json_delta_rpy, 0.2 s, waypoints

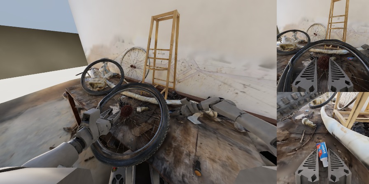R 440 -290 21, 43 61 -67, 81 -59 -2, 40. L 251 175 222, 93 -26 -26, -27 -96 1, 50. Base. Camera -117 26 578, 86 0 -50, 0 -100 0

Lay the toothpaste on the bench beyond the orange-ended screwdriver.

{"right": {"position": {"x": 0.0, "y": 0.0, "z": -0.1}, "grip": 0.29}, "left": {"position": {"x": -0.2, "y": 0.0, "z": 0.0}, "rotation": {"roll": 0.1, "pitch": 0.0, "yaw": 0.0}}}
